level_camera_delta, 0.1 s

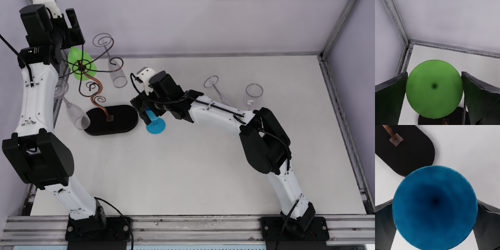R -148 824 575, -62 57 54, 65 -1 76, 89. L -390 601 692, -15 33 93, 98 -3 17, 74. Camera 958, -2 86 51, 100 3 0

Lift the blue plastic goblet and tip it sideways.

R500500500500500500501 L504499496500501500489
